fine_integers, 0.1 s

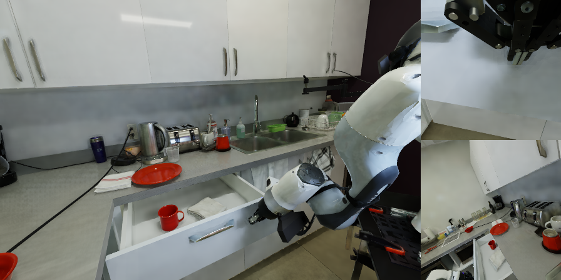R 547 142 -105, 56 -23 -80, -40 -92 -1, 1. Camera 371 700 380, 51 -83 -24, -86 -50 -8
54697,14222,-10524,28096,-5943,9438,72

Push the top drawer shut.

59720,10994,-10867,27765,-5427,10221,0
